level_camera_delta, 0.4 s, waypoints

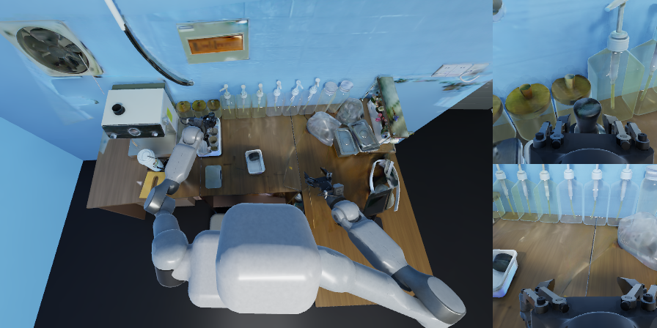R 339 1064 368, -20 58 79, 97 0 24, 89. L -210 1129 732, 19 57 80, 97 2 -24, 48. Camera 1276, 0 94 35, 100 0 0

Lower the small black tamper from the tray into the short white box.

L541454456516550522455
